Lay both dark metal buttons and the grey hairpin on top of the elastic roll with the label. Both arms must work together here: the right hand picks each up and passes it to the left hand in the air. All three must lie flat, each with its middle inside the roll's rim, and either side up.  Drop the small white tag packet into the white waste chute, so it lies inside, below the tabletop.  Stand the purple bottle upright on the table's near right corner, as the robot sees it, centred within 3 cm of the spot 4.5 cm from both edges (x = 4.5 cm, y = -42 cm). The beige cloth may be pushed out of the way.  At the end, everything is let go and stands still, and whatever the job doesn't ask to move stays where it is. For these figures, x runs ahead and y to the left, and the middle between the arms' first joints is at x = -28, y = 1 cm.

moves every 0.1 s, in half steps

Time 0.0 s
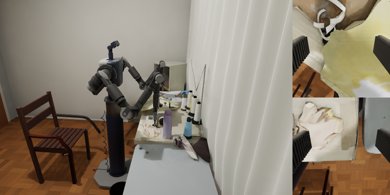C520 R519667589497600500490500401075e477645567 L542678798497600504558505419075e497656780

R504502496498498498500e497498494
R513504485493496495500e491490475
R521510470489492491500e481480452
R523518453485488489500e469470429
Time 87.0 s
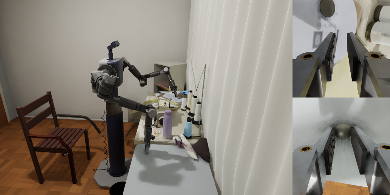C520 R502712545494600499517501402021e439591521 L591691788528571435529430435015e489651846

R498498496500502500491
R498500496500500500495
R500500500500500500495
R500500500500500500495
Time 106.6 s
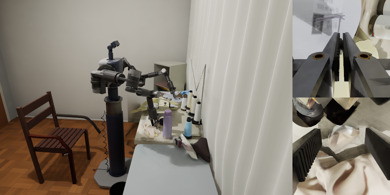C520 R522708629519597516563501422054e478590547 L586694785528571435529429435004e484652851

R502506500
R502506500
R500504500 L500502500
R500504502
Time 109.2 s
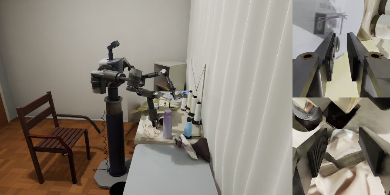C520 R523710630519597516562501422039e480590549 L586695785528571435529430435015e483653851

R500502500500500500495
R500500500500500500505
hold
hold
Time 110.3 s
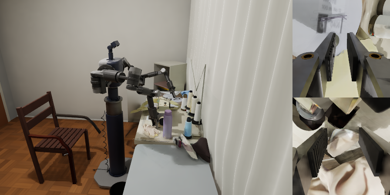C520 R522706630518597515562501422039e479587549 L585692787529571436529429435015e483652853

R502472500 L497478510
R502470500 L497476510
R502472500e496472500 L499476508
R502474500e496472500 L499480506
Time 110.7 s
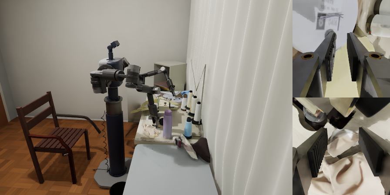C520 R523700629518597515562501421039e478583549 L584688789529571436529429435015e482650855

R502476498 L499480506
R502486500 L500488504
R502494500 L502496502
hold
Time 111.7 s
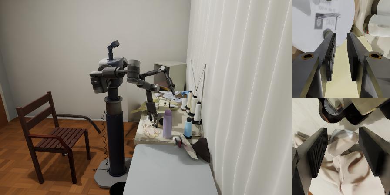C520 R515696634512598515577500436039e481574555 L584686789529571436529429435015e483649855

R434480527485442510500e524410582
R439478510481444508500e517400591
R449478493479448506500e507402594
R462478484480456504500e499412587
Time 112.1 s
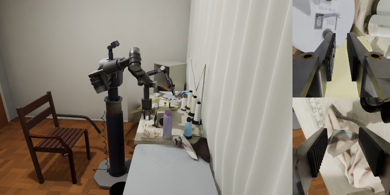C520 R502692636501600505596500471039e484556571 L584686789529571436529429435015e483649855

R478482478484468502500e493430569
R488486485490480501500e492456545
R497494492494494501500e496482520
hold
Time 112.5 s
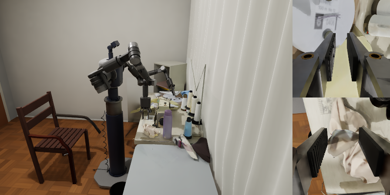C520 R500690634500600499599500483039e483548580 L584686789529571436529429435015e483649855

hold
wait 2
R501504506502494500500e504506496
R499516526506478497500e513526489
R497532549512458497500e524554481
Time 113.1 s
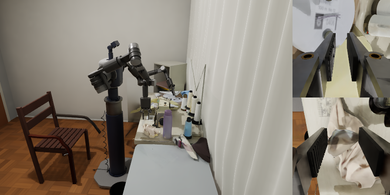C520 R501692637502600501600498496039e485552579 L584686789529571436529429435015e483649855

R493542575518440494500e532580475
R497548593523432490500e533602469
R501544608527428485500e531618467
R507538612526428479500e523626466
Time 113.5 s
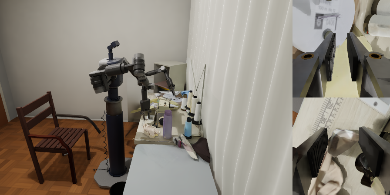C520 R502700657508598519587484546039e490571573 L584686789529571436529429435015e483649855

R515528611525434473500e515628468
R522520600525442469500e503624470
R526512584521452470500e495612472
R528506563515464472500e490594477
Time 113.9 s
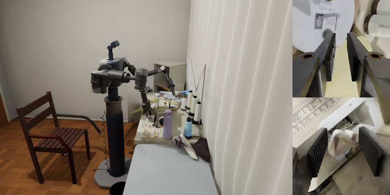C520 R509703676518590540554457573039e491594567 L584686789529571436529429435015e483649855

R525502546512474477500e490572483
R515502525507486487500e493544489
R503502508e496518496
hold
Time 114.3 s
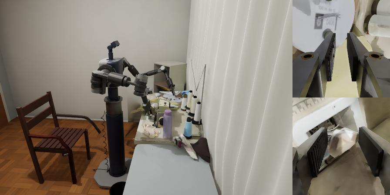C520 R511704681521587545543450576039e490603565 L584686789529571436529429435015e483649855

hold
hold
hold
R500500500500500500514
R500500500500500500512
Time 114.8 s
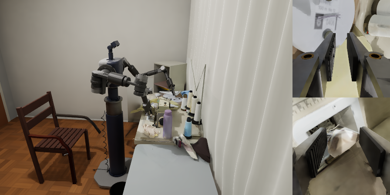C520 R511704681521587545543450576045e490603565 L584686789529571436529429435015e483649855

R500500500500500500509
hold
hold
hold
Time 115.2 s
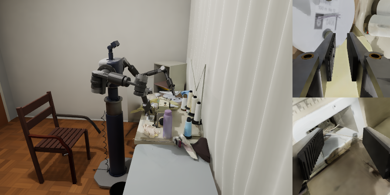C520 R511704681521587545543450576049e490602565 L584686789529571436529429435015e483649855

R500488500
R500476500
R502470500
R502470500
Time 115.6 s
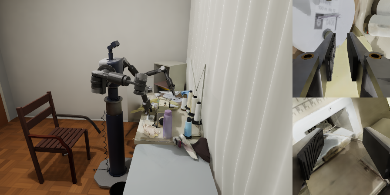C520 R511699681521587546543450575049e490600565 L584686789529571436529429435015e483649855

R502470500e504462504
R502472502e505458506
R504482498
R502494500
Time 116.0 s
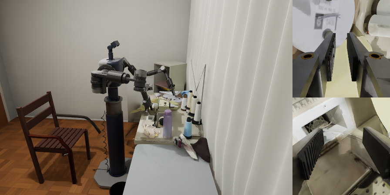C520 R512695681522586545543450575049e490594565 L584686789529571436529429435015e483649855

hold
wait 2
R500494498498504502500e503490508
R497480490491512509500e510468521
R492458483481522514500e516440543
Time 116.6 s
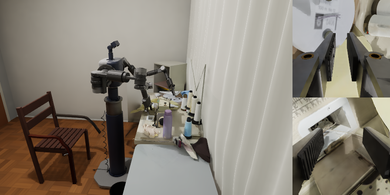C520 R510693679519590539551457574049e491589568 L584686789529571436529429435015e483649855

R485436473474532517500e518414561
R474418464467536515500e511396571
R463408455463538512500e502388578
R455404450463538508500e492388579
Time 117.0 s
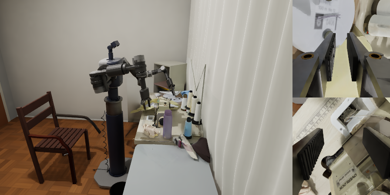C520 R502677668514598510576483563049e493570582 L584686789529571436529429435015e483649855

R453410448464534504500e485400570
R461424456472526501500e481422556
R478452476482514498500e485452536
R493480491492504497500e494480517
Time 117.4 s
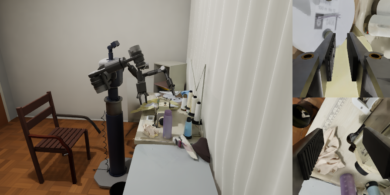C520 R496664660513599490586493551049e491556592 L584686789529571436529429435015e483649855

R498496500
hold
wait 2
R509494505504502502500e501508486
R534476517515508505500e504530459
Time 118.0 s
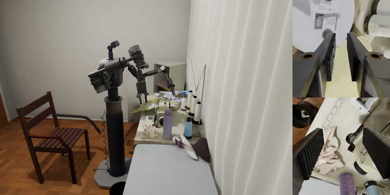C520 R497663662513599492586493550049e491558590 L584686789529571436529429435015e483649855

R568456519527520507500e506560423
R602440500537532508500e499586392
R631434459541542510500e485606371
R647440401541550512500e468616360
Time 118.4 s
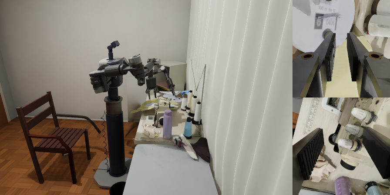C520 R520650658509599515595488527049e489575569 L584686789529571436529429435015e483649855

R645456341540556514500e446616361
R624478291534558515500e429606368
R589498268528556515500e418590386
R552512276521550514500e418570406
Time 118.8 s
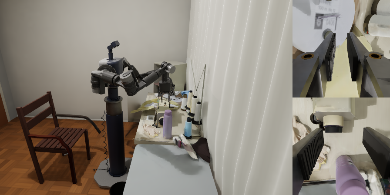C520 R543645617509594533599495488049e477594546 L584686789529571436529429435015e483649855

R522516315515540511500e431548431
R506512383507524505500e454526458
R501506452502510502500e482510484
R499502490
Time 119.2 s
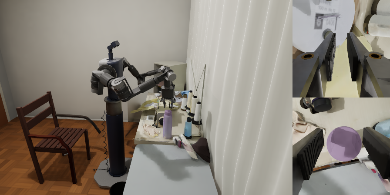C520 R545646597511593536596500473049e468599537 L584686789529571436529429435015e483649855

hold
hold
hold
R500510498500500500525
R500518498500500500525
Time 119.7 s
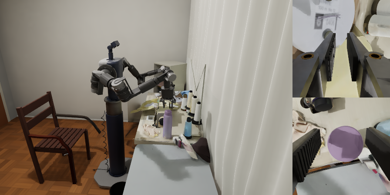C520 R545648597510593536596500473063e468600537 L584686789529571436529429435015e483649855

R500520496500500500519
R500518496500500500505
R498516498
R500516498
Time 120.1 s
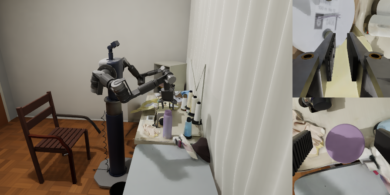C520 R545651596511592537596500473073e467602536 L584686789529571436529429435015e483649855

R500514498
R500512498
R500510498
R500510498
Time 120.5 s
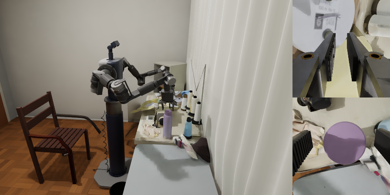C520 R545653596511592537596500473073e466603536 L584686789529571436529429435015e483649855

R500510498
R500510498
R498508498
R498506498
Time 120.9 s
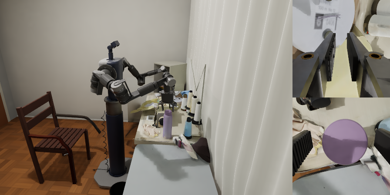C520 R545655596511592537596500473073e466603536 L584686789529571436529429435015e483649855

R500506498
R500506498
R500506500
R500506500
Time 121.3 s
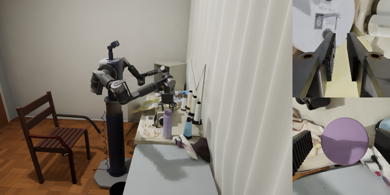C520 R545656596511592537596500473073e466604536 L584686789529571436529429435015e483649855

R500506498
R500506498
R500506498
R500504498
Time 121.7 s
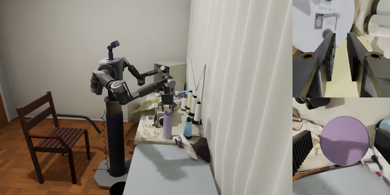C520 R545657595511592537596500473073e466604536 L584686789529571436529429435015e483649855

R500504498
R500506500
R500506500
hold
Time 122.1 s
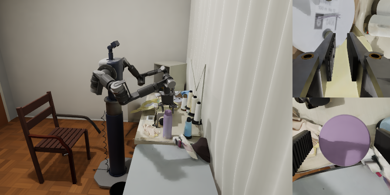C520 R545657595511592537596500473073e465605535 L584686789529571436529429435015e483649855

hold
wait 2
R500500498500500500493
R500500500500500500493
R500500500500500500485
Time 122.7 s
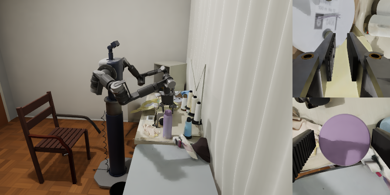C520 R545658595510592537596500473065e465605535 L584686789529571436529429435015e483649855

R500500500500500500485
R500500500500500500485
R500500500500500500485
R500500500500500500493
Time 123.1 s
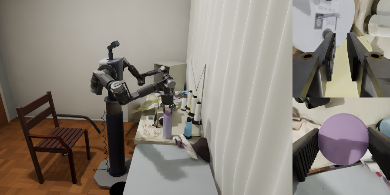C520 R545657595511592537596500473054e465605535 L584686789529571436529429435015e483649855

R500500500500500500493
R500500500500500500493
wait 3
R500488500
R500476500
R500470500
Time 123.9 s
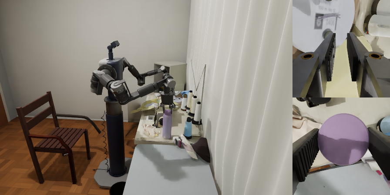C520 R544656594510593536596500473054e466604535 L584686789529571436529429435015e483649855

R502468500
R502468502
R502468502
R502468502
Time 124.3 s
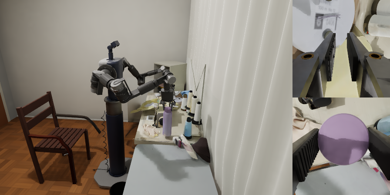C520 R544650594510593536596500473054e466601536 L584686789529571436529429435015e483649855

R502474502
R502484502
R502494500
hold
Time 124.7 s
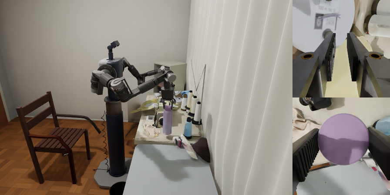C520 R544648594510593536596500473054e466599536 L584686789529571436529429435015e483649855

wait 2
R480492502498490498490e493492495
R424484502496462496490e467476473
R355478500493434495490e433458452
R300484492494422499490e405452439
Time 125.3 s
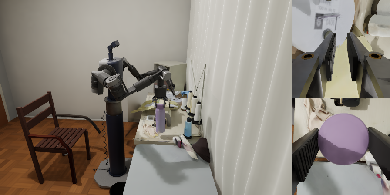C520 R523644597499593536600497509054e458595530 L584686789529571436529429435015e483649855

R278490488498420502490e394454442
R296494488503432506490e403466455
R364496491503458506490e435480474
R447500495500484502490e473492491
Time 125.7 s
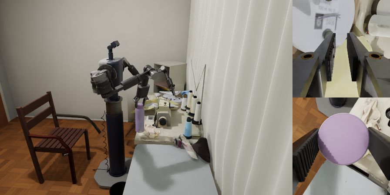C520 R488644595481593533587501549054e442589522 L584686789529571436529429435015e483649855

R492500497
hold
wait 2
R500512500
R500524500
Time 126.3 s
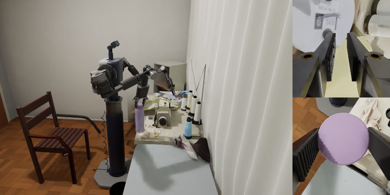C520 R488645595482593532587500550054e442589522 L584686789529571436529429435015e483649855

R498526500
R498524500
R498522500
R498520498
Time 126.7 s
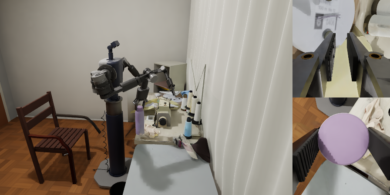C520 R488649595482593532587500550054e441590521 L584686789529571436529429435015e483649855

R498514498
R500512500
R500514500e496490500
R500514500e496490498
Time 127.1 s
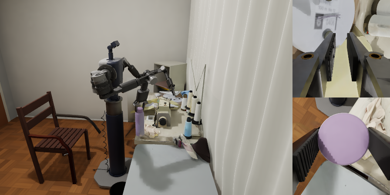C520 R487653595481593532587500550054e440590521 L584686789529571436529429435015e483649855

R500510500
R500508500
R498508500
R500510500
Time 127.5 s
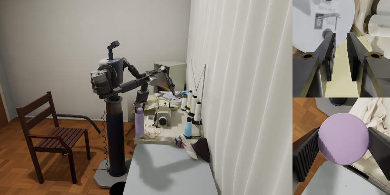C520 R487654595482593532587500550054e439590521 L584686789529571436529429435015e483649855

R500510500
R500508500
R500506500
R498506500e496488500
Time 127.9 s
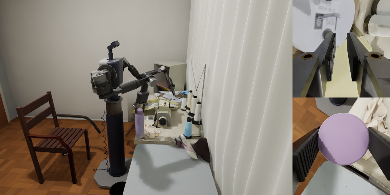C520 R488656595482593533587500550054e439590521 L584686789529571436529429435015e483649855

R498506500e496486500
R500502498
R502502500
R500504500
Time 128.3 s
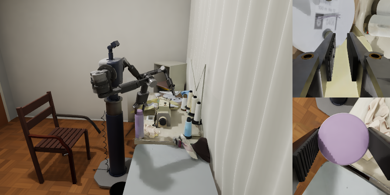C520 R487657595481593532587500549054e438589521 L584686789529571436529429435015e483649855

R500506500
R500506500
R500506500
R498506500
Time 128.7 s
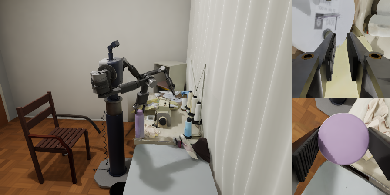C520 R487657595482593532587500549054e438589521 L584686789529571436529429435015e483649855

R498506500
R500504500
Re498488500
Re498488500
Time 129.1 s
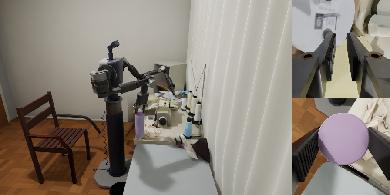C520 R488657595482593533587499549054e438588521 L584686789529571436529429435015e483649855

hold
hold
hold
R500502500500500500521
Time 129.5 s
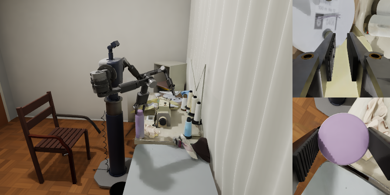C520 R488657595482593533587499549055e438587521 L584686789529571436529429435015e483649855

R500502500500500500521
R500500500500500502518
R500500500500500502506
R500488500
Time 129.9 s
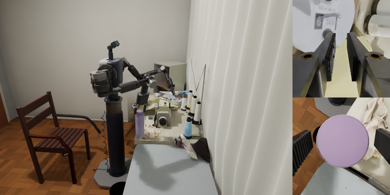C520 R488658595482593533587500549073e438587521 L584686789529571436529429435015e483649855

R500476500
R502470500
R502478500e498482502
R502478500e498482502
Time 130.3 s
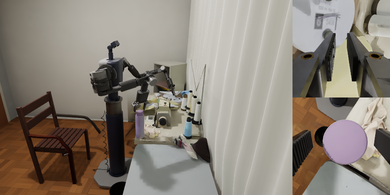C520 R487653595481592533587500549073e438585521 L584686789529571436529429435015e483649855

R502472498
R502470500
R502470502
R500480502
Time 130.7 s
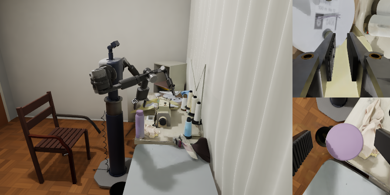C520 R487648595481593533587500550073e439583521 L584686789529571436529429435015e483649855

R502492500
hold
hold
hold
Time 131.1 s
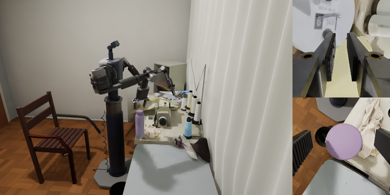C520 R487647595481593533587500549073e439583521 L584686789529571436529429435015e483649855

hold
hold
hold
hold
